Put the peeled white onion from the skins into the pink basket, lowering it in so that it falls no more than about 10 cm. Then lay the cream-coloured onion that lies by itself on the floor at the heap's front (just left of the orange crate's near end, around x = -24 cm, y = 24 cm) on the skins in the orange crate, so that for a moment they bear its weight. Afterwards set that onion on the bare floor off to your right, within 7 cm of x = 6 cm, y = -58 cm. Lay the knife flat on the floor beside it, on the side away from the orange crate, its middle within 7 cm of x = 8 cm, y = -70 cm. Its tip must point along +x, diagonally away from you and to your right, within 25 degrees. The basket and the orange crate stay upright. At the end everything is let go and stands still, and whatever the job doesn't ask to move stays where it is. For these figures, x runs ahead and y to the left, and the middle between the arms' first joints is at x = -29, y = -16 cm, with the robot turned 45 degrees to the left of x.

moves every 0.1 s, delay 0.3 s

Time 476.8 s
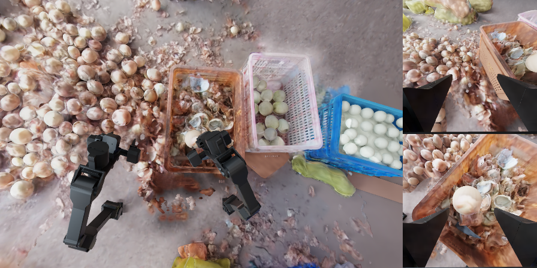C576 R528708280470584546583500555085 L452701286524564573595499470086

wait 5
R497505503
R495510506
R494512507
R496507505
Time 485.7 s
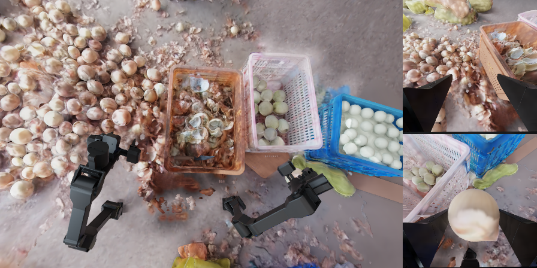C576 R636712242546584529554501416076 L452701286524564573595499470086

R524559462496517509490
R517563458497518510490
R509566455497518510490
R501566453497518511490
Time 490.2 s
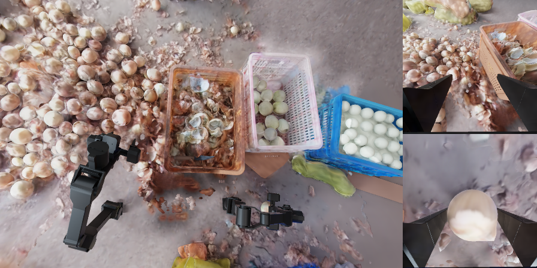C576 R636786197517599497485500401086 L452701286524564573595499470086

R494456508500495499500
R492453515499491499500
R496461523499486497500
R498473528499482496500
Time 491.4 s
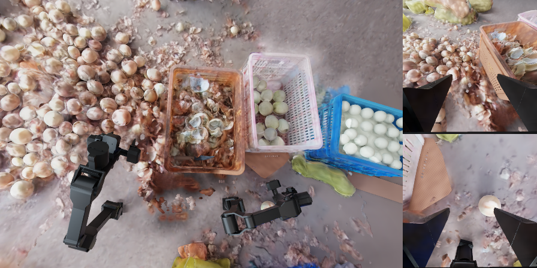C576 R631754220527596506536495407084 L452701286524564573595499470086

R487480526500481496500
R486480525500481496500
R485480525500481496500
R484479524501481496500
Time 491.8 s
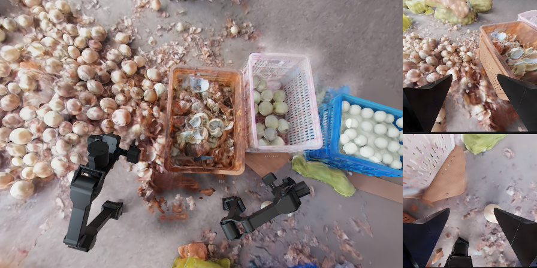C576 R627746230530594513559493420084 L452701286524564573595499470086

R482480523501480496500
R481480522501480496500
R480480521502481496500
R479479520502481496500
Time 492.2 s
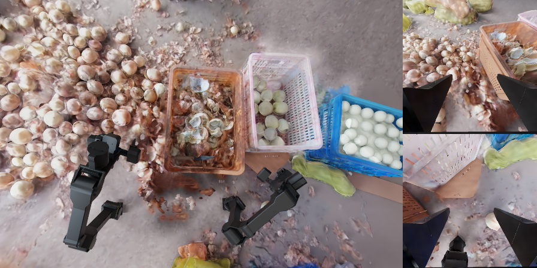C576 R621738240531593522578489438084 L452701286524564573595499470086

R478480519502480496500
R477480518502480496500
R476480517503481496500
R475480516502481497500
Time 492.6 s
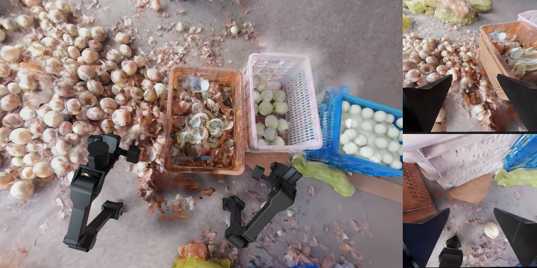C576 R613729248529590533591485462084 L452701286524564573595499470086

R475480514502480497500
R474480513503480497500
R475481511503482497500
R476483511502483498500
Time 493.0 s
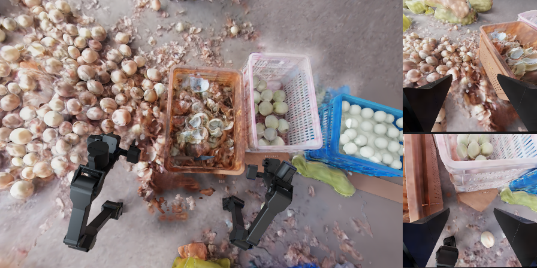C576 R604721255523588542597481487084 L452701286524564573595499470086

R487490506501491499500
R496497502501497499500
hold
hold
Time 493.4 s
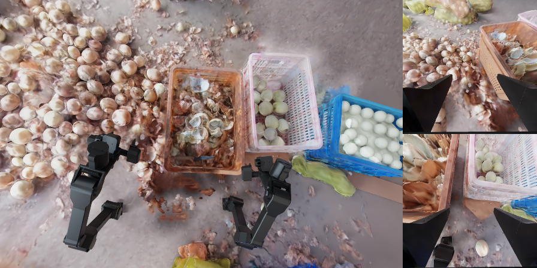C576 R595715259515585550597478508084 L452701286524564573595499470086

hold
hold
R497500503499498501500
R489500509499493501500
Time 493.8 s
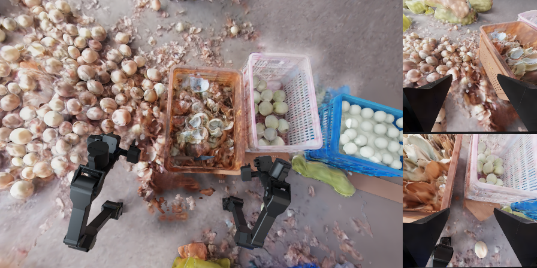C576 R595715259516585550597477507084 L452701286524564573595499470086

R478498517499485501500
R466498525498478501500
R453498529498472502500
R441499528498468502500
R430500525498464502500
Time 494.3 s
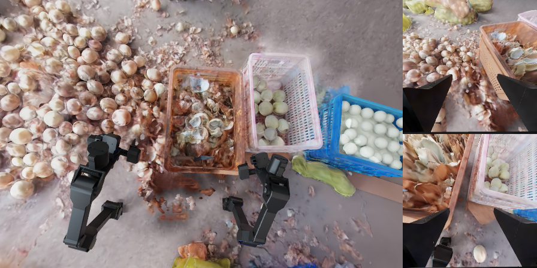C576 R588714265506586550595479525084 L452701286524564573595499470086

R422501519497462502500
R416502510497461502500
R413504501497461502500
R415506491498463502500
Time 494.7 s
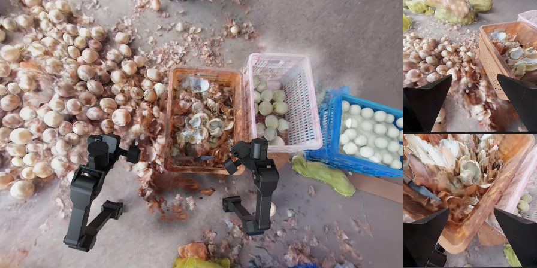C576 R562714276480588544572483567084 L452701286524564573595499470086

R420507483498466502500
R429507478498470502500
R442506477498475502500
R458504480499481501500
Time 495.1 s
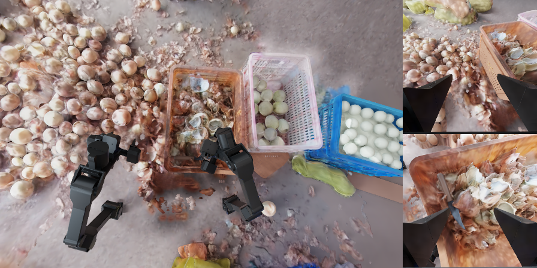C576 R528717275459588524530488595084 L452701286524564573595499470086

R475503487499489501500
R491501495500496500500
hold
hold
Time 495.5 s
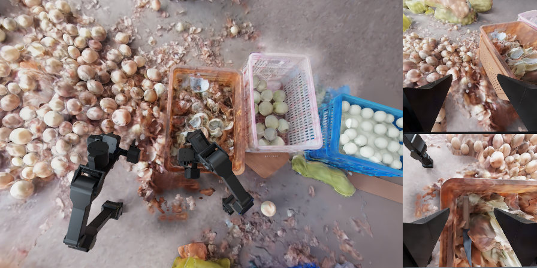C576 R509719268453588510503491600084 L452701286524564573595499470086

hold
hold
R500502500499500500460
R500504500499500499460
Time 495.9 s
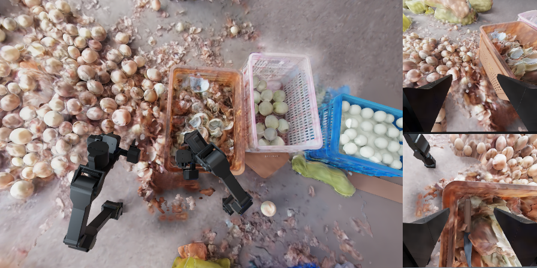C576 R509719267453588510503490600084 L452701286524564573595499470086

R500505500499500498466
R500505500499501499487
R500505500499501499507
R500505500498501499500
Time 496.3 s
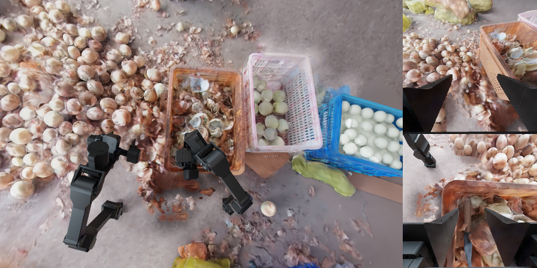C576 R509720267454588509502491600029 L452701286524564573595499470086

R500504500499501498500
R500505500499501498500
R500504500499501499500
R500504500
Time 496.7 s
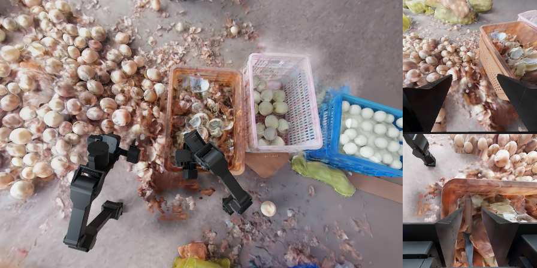C576 R509722267456589507504494600036 L452701286524564573595499470086

R500504500499500499500
R500504499498500499500
R500504500
R500504500499500499500
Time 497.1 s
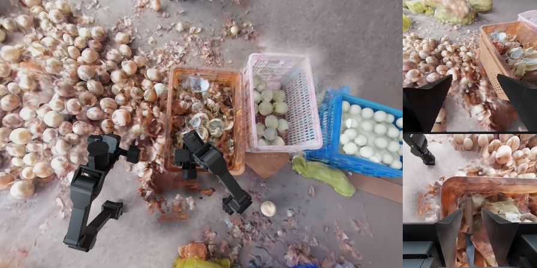C576 R509723267457590507504495600036 L452701286524564573595499470086

R500505500
R500504499499500498500
R500505499
R500504500499501499500
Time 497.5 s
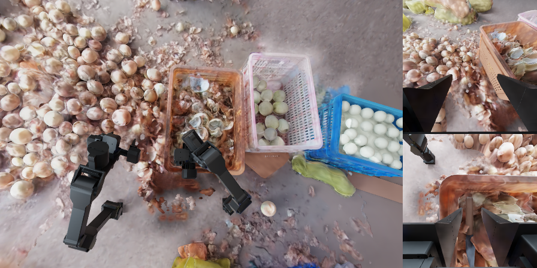C576 R509725267458591505504497600036 L452701286524564573595499470086

R500505500
R500504500499500499500
R500504500
R501504500499500499500
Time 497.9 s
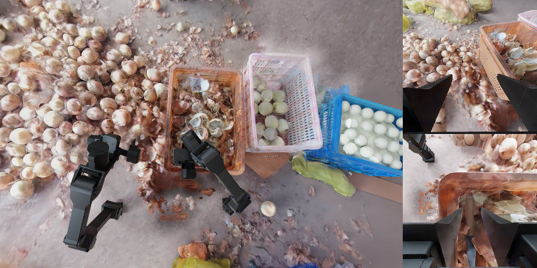C576 R509727267460592504505498600036 L452701286524564573595499470086

R500504499
R500504500499500499500
R500505500
R500505500
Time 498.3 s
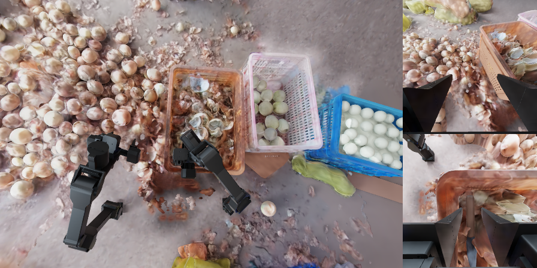C576 R509729267461592503505499600036 L452701286524564573595499470086

R500505499499500499500
R500505500
R500505500499500498500
R501505500
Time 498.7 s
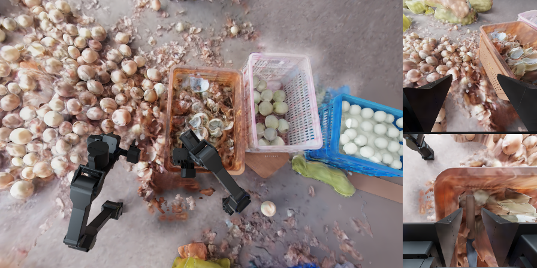C576 R509730267462592502505500600036 L452701286524564573595499470086

R500504500
R500504499
R500504500
R500504500
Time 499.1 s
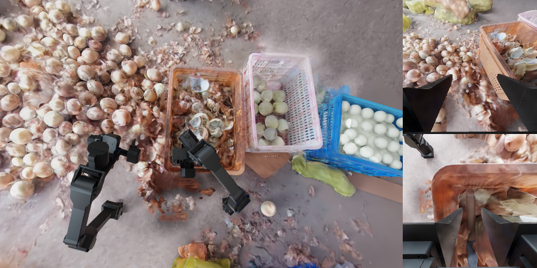C576 R509732267464593501505501600036 L452701286524564573595499470086

R500505500
R500505499
R500504499
R500505500
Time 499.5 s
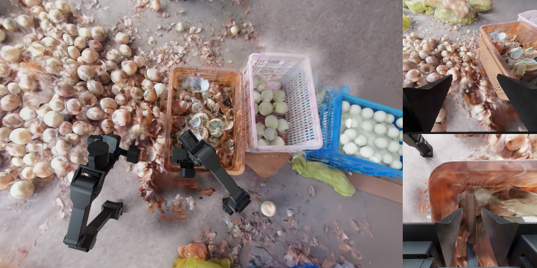C576 R509734267464593501505501600036 L452701286524564573595499470086

R500504500
R500503500
hold
hold
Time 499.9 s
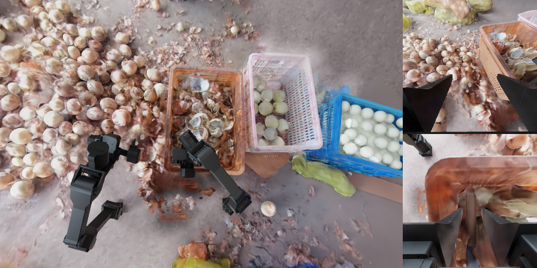C576 R509736267463593501505501600036 L452701286524564573595499470086

hold
R500499499500500500464
R500498499500500500464
R500499500500500500479
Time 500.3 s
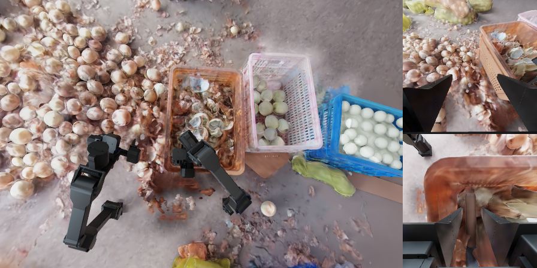C576 R509736267463593501505501600036 L452701286524564573595499470086

R500499500500500500484
R501499501500500500484
R500499500500500500484
hold
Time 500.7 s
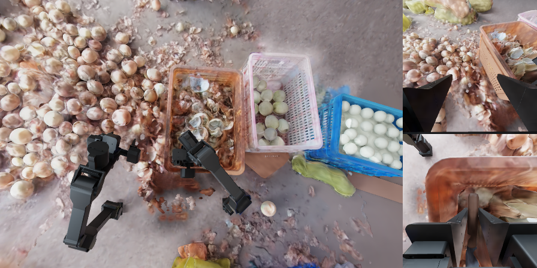C576 R509736267464593501505501600016 L452701286524564573595499470086

R500499500
R500487501502500502490
R500476501504500504490
R503466504509503503490
R508464508512506501490
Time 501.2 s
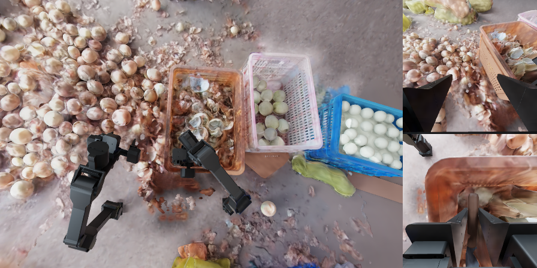C576 R509734267463593501505501600016 L452701286524564573595499470086

R510469511514507498490
R511476512514508497490
R510482512513508496490
R510484511512507497490
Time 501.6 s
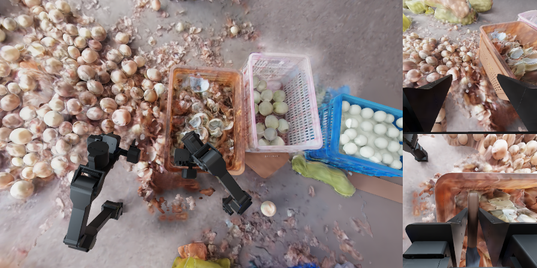C576 R512721270462591517511486598016 L452701286524564573595499470086

R506490505507503498490
R502496501
hold
hold
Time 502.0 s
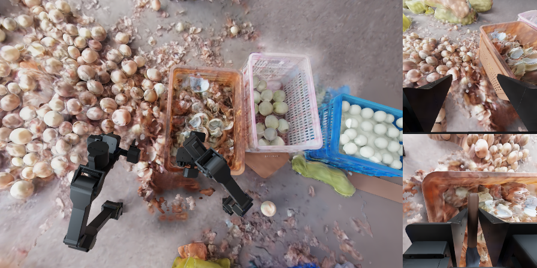C576 R515715274469589534518470594016 L452701286524564573595499470086

hold
R502499501499502501490
R509498506499507502490
R520497513498514503490
R531497519497520504490
R541496522497526506490
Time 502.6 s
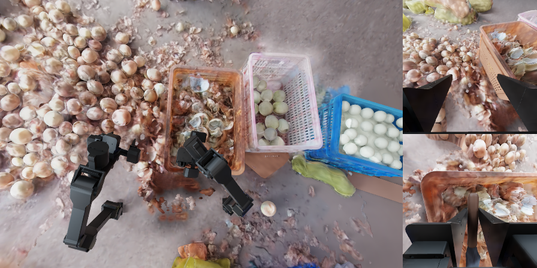C576 R516715274469589534521471593016 L452701286524564573595499470086

R551495523497532508490
R560494522496537509490
R567494519496541510490
R573494515497545512490
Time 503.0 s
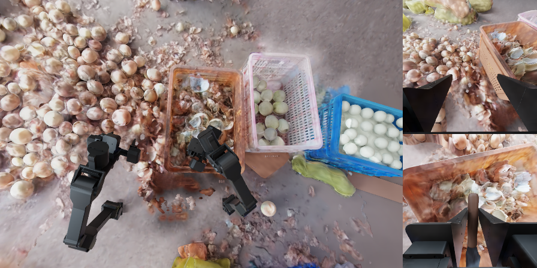C576 R532713282476588541554478581016 L452701286524564573595499470086

R578493509499548513490
R580494501500549514490
R581494493501550514490
R580494485502552515490
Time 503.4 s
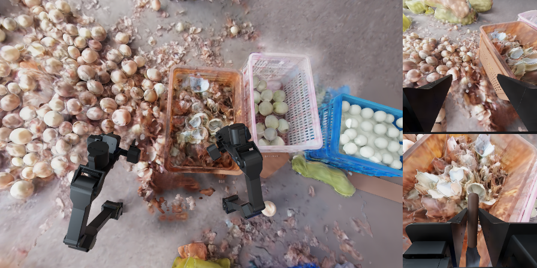C576 R561710288490587549594492534016 L452701286524564573595499470086

R577494477504552515490
R572495470505551514490
R565495464506549513490
R557496461507548513490
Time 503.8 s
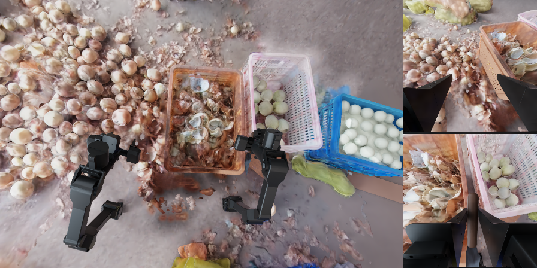C576 R593708282510585552592512463016 L452701286524564573595499470086

R550497458508546512490
R543497458509542510490
R535498460509538508490
R528498462508534507490
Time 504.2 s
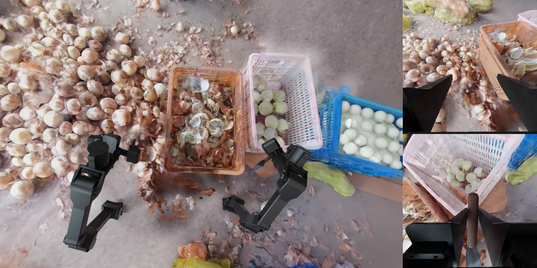C576 R616706266530583547545531416016 L452701286524564573595499470086

R522499467507529506490
R516499473506523504490
R510500480504516503490
R506499488503510502490
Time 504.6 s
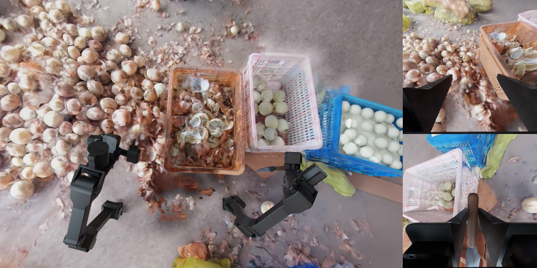C576 R628705251543582538498543410016 L452701286524564573595499470086

R503500496501504501490
hold
hold
hold
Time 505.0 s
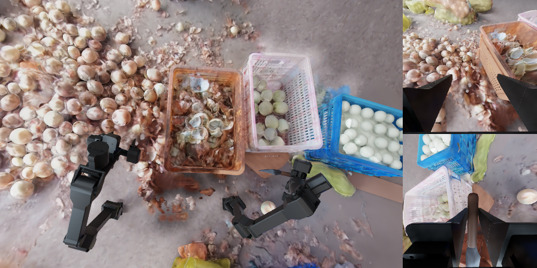C576 R631705245546582535483546413016 L452701286524564573595499470086

hold
R503502499500502501490
R514509496499508503490
R528519491498517507490
R540529484498525510490
R549539475498532512490
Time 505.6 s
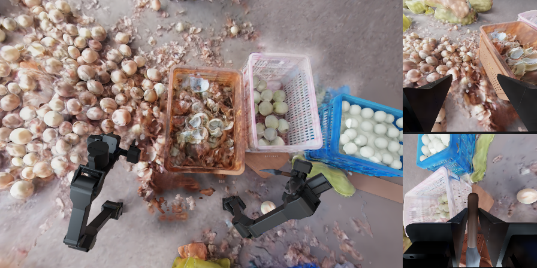C576 R632706245546582533479546414016 L452701286524564573595499470086

R554547464497538513490
R554556452497544515490
R550562440496548515490
R541567429496549514490
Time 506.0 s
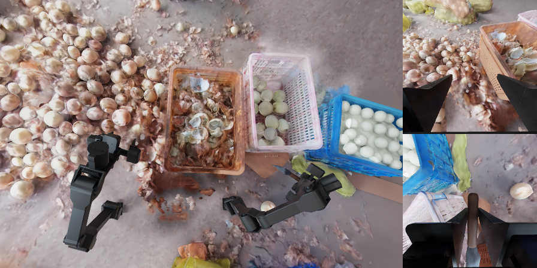C576 R651721235541590511438536430016 L452701286524564573595499470086

R530570422495550513490
R516571417495550513490
R502569418495548513490
R490565423494544512490
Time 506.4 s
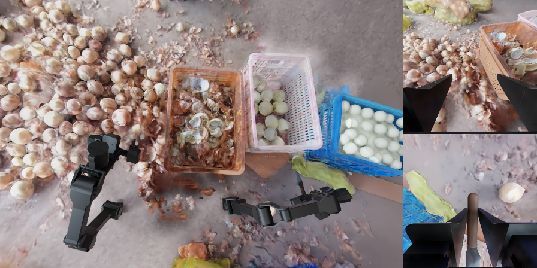C576 R668748207519597484403517485016 L452701286524564573595499470086

R481559432494539511490
R476551442494534509490
R475541454495528507490
R479530467496521505490
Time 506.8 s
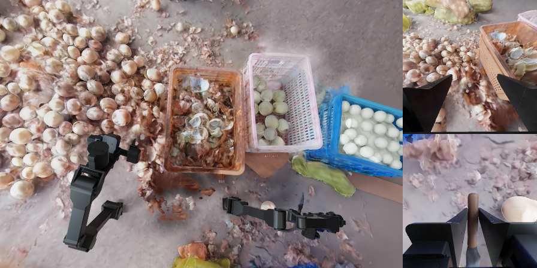C576 R664774176488596474411502546016 L452701286524564573595499470086

R487518482498512503490
R495507494499504501490
hold
hold
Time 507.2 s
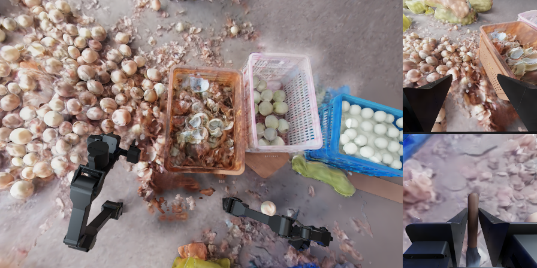C576 R656787162473593475429498571016 L452701286524564573595499470086

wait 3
R500502500
R500503500
R500504500
R500505500
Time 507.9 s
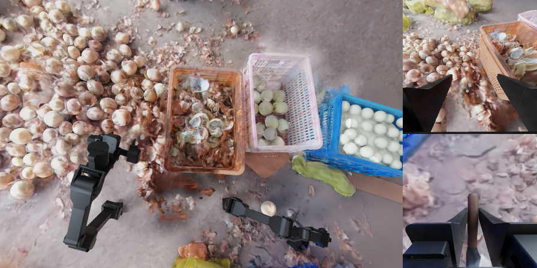C576 R655788162472593474429499571016 L452701286524564573595499470086

R500506500
R500504500
R500504500
R499504499
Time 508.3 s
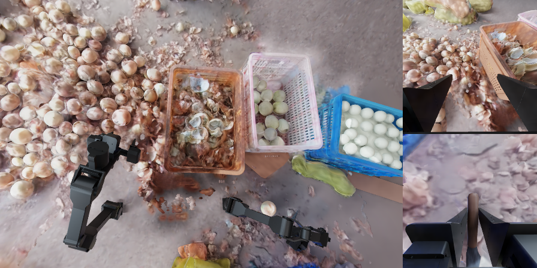C576 R656789162473593474429499571016 L452701286524564573595499470086

R499505500
R500505500
R500505500
R500503500
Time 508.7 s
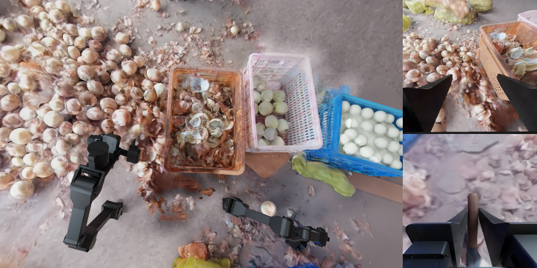C576 R655791162473593474429499571016 L452701286524564573595499470086

hold
hold
hold
R500501500500500501536
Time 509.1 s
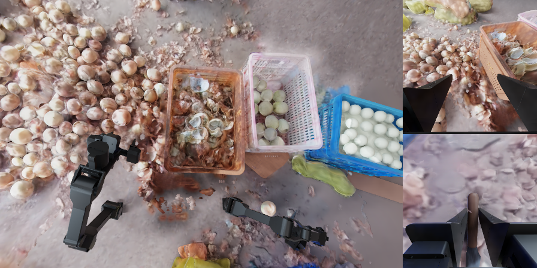C576 R655792162473593474429499571016 L452701286524564573595499470086

R501500500500500500536
R500500500500500500531
R500499500500500500509
R499485500
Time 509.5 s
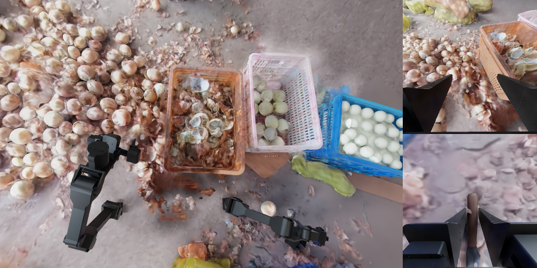C576 R656792162472593474429499571042 L452701286524564573595499470086

R500470499
R501455500
R500449501
R500449500
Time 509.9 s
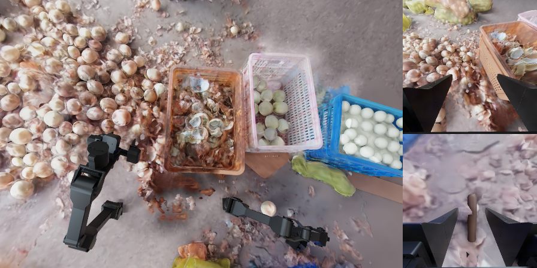C576 R656787162473593474429499571051 L452701286524564573595499470086

R499453500
R500473500
R500491501
hold
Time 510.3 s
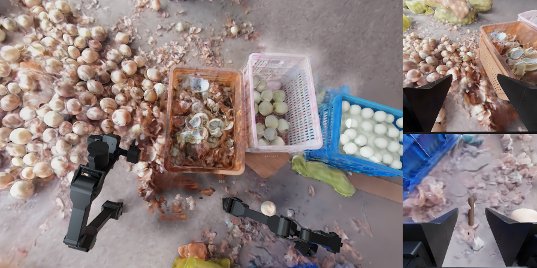C576 R656767161473593474429499571051 L452701286524564573595499470086

hold
hold
hold
hold
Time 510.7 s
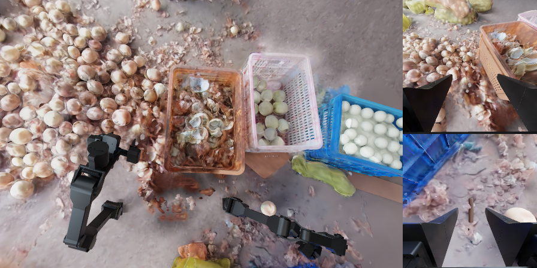C576 R656765161473593474429499571051 L452701286524564573595499470086

hold
hold
hold
hold
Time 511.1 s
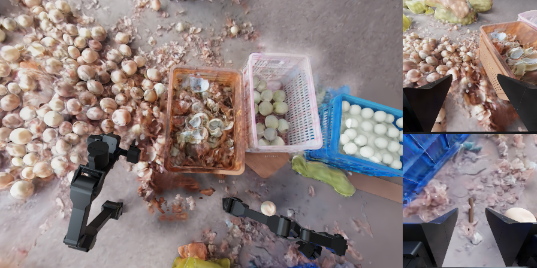C576 R656764162473593474429499571051 L452701286524564573595499470086

hold
hold
hold
hold
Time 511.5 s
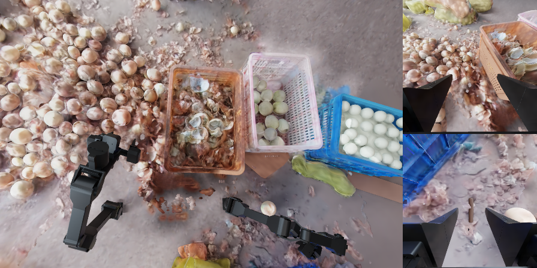C576 R656764162473593474429499571051 L452701286524564573595499470086

hold
hold
hold
hold
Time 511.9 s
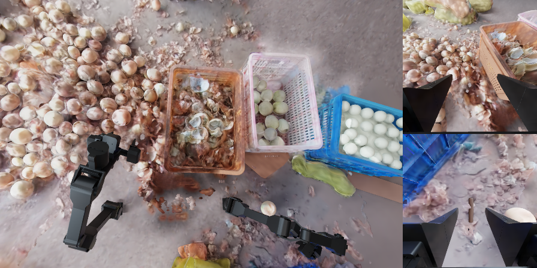C576 R656764162473593474429499571051 L452701286524564573595499470086

done
